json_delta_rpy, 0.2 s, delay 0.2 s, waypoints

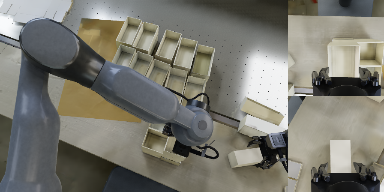R 432 -301 69, -6 12 -99, 87 50 0, 70. L 366 -24 154, 13 1 -99, -5 100 0, 77. Camera 115 7 967, 39 16 -90, 38 -92 0

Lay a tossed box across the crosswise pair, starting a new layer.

{"right": {"position": {"x": -1.1, "y": 0.5, "z": -4.0}, "rotation": {"roll": -0.1, "pitch": -0.2, "yaw": 0.1}, "grip": 0.71}, "left": {"position": {"x": 0.8, "y": 2.0, "z": -3.7}, "rotation": {"roll": -0.1, "pitch": -0.1, "yaw": 0.4}, "grip": 1.00}}
